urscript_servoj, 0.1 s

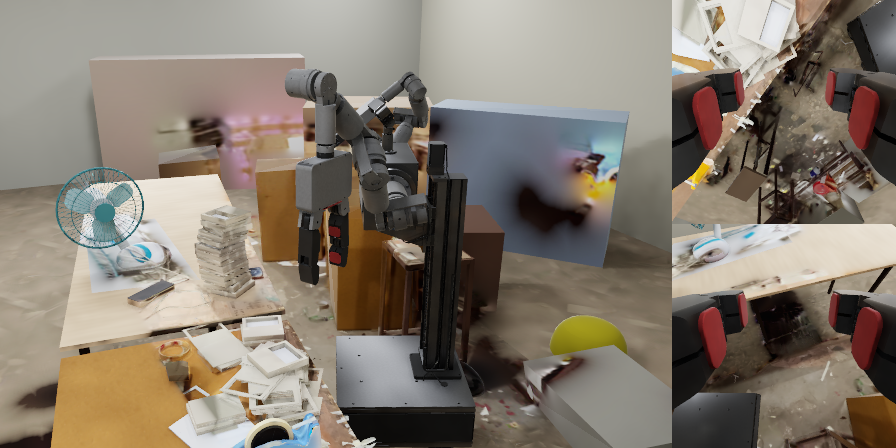R joints 132 38 134 111 137 -101 -136, 298 -465 368, 77 0 -63, -1 -100 -1, 106. L joints -79 50 94 -20 -129 128 85, 296 750 326, 1 0 -100, -59 -81 -1, 106. Torso joints 508. Base. Head 8 38. Camera 277 2134 950, -1 -94 -34, -100 1 0
servoj([2.3089, 0.6577, 2.3372, 1.9334, 2.3968, -1.7633, -2.3710]) # right
rq_move(0) # right
servoj([-1.3709, 0.8730, 1.6372, -0.3520, -2.2470, 2.2284, 1.4884]) # left
rq_move(0) # left
set_torso([0.508])
set_base([0.000, 0.000, 0.0000])
set_head([0.1377, 0.6623])

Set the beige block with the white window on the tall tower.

set_base([0.009, -0.005, -0.0096])
